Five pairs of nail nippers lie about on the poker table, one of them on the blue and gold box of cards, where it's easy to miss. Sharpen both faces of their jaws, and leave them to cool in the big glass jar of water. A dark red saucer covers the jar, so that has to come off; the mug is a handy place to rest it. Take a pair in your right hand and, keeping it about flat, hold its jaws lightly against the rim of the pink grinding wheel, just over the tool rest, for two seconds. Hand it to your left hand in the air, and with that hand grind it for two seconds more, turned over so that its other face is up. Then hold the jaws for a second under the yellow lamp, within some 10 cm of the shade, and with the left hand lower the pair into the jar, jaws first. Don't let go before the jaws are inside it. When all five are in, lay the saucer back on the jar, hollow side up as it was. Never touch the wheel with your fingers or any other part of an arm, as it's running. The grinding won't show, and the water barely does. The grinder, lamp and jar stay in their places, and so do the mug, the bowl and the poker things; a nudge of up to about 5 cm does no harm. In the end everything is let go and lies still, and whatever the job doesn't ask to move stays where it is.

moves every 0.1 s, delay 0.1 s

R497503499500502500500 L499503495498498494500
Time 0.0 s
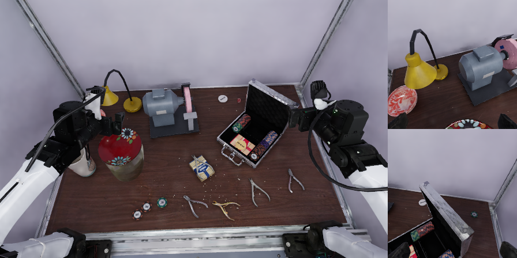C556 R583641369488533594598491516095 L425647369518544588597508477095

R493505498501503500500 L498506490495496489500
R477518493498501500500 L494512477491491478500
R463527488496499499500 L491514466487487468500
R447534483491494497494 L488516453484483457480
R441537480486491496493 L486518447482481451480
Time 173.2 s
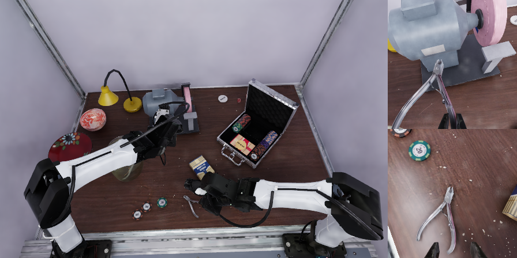C556 R501707312451585521539499592035 L464678371503565576599508490009

L439483462481523503492
L439485464482523502492
L446485472487520501492
L452487479491518499492
L472491485495514499492
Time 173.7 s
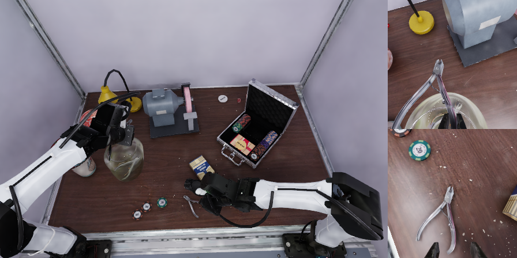C556 R501707312452585521539499592035 L431672364508579561597507478009

L487494491497511498492
L506494491499510498492
L515492491501509497492
L518492491501508497492
L517491492501507497492
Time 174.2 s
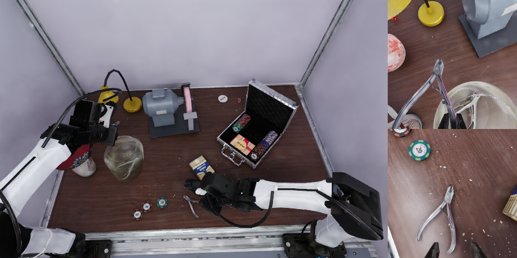C556 R501707312452585521539499592035 L421673363510582557596507473009

L517489493502506497492
L516489493502506497492
L515489494502505497492
L512490495502504497492
L509492497502503498492
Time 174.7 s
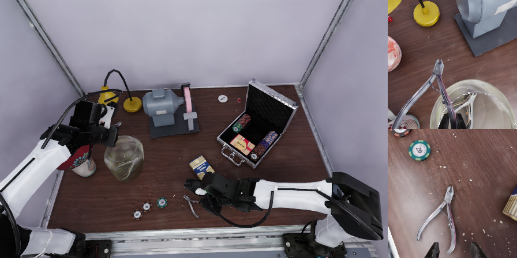C556 R501707312452585521539499592035 L423672362513581557595505470009

L504495499
L501498501
L500499502
L500499502
L500499502
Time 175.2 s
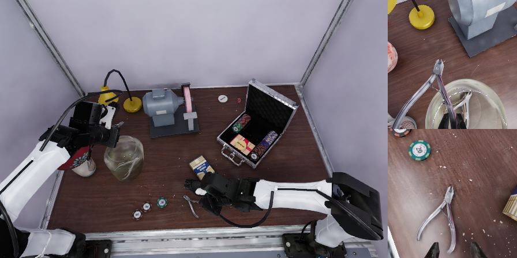C556 R501707312452585521539499592035 L425670361515581557595504468009

hold
hold
L500499502
L500499501
hold
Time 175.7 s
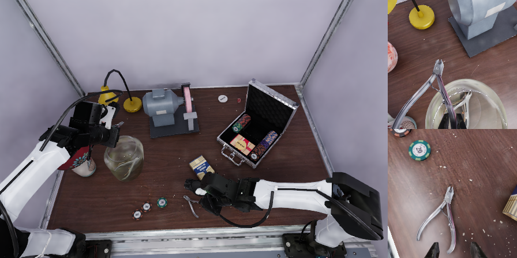C556 R501707312452585521539499592035 L425670361515581557595504468009

hold
hold
hold
hold
hold
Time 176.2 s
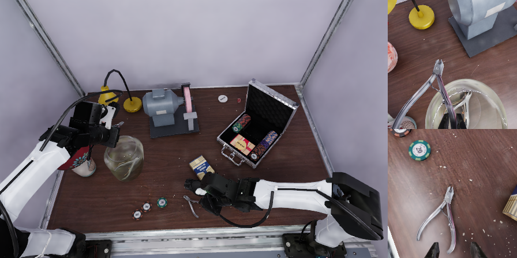C556 R501707312452585521539499592035 L425670361515581557595504468009

L499499501
hold
hold
hold
hold
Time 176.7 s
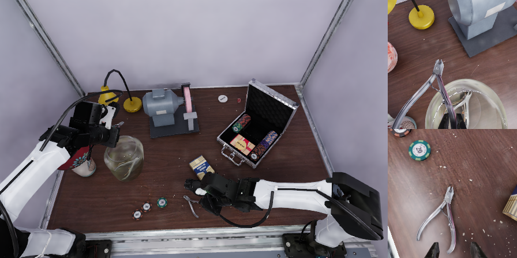C556 R501707312452585521539499592035 L425670361515581557595504468009

hold
hold
hold
R498501500 L497499505500501500492
R497503501500500502500 L494499509501502500492
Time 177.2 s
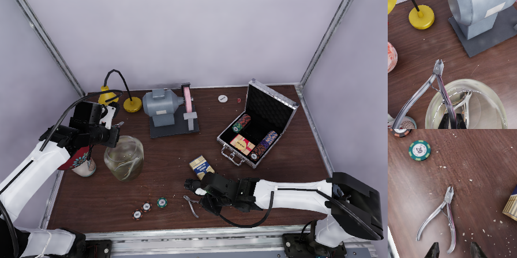C556 R501707312451585521539499592035 L425670361515581557595504468009

R497511501 L485501520
R497518501500499502500 L475505529500502500492
R497527500 L467509537
R497534500 L465511539498502499492
R498536500 L472510532498503499492
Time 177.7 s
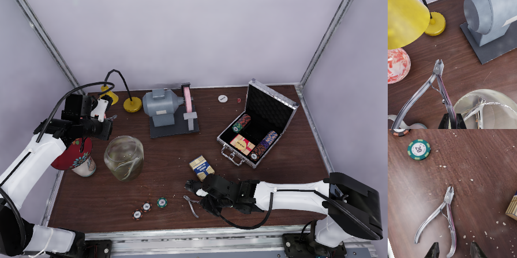C556 R501710312449583522539500592035 L416669370514580559595506469009

R500533499499499498500 L479509526498503498492
R498522500 L490507515498503498492
R498514500 L497506508498502498492
R499511500 L501506503498502498492
R500511499 L501507501
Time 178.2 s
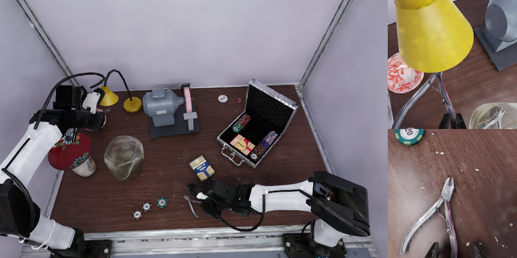C556 R501717312450584522539500592035 L408670378514580559595506469009

R500510499499499497500 L501507501
R500511499499499497500 L501507501
R501510499499499497500 L500507501
R500505499 L500505501
R500503499 L499502500
